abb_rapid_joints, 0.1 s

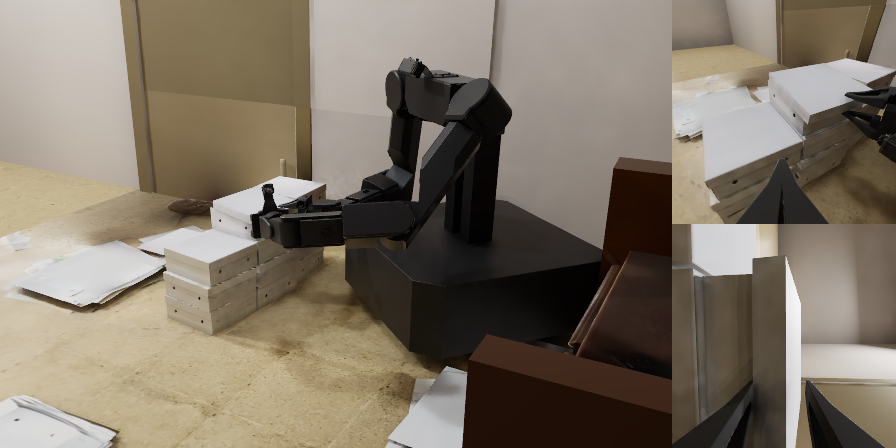R joints 4 18 26 -99 72 -3 62, 395 -259 300, 82 -56 -7, 4 -6 100, 40. L joints 46 -13 -44 52 29 -60 0, 516 -48 363, 10 -98 -17, -99 -10 -1, 0. Camera 905 1623 972, -32 -88 -34, -94 34 0
T_ROB_R: MoveAbsJ [4.4,17.7,26.4,-98.9,72.0,-2.5,61.9], vmax, fine, tool0;
T_ROB_R: g_MoveTo 39.7;
T_ROB_L: MoveAbsJ [46.4,-12.8,-44.4,52.1,28.9,-60.0,0.5], vmax, fine, tool0;
T_ROB_L: g_MoveTo 0.0;

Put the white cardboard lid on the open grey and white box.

T_ROB_R: MoveAbsJ [5.6,16.0,28.2,-100.2,74.3,-2.3,64.0], vmax, fine, tool0;
T_ROB_R: g_MoveTo 40.2;
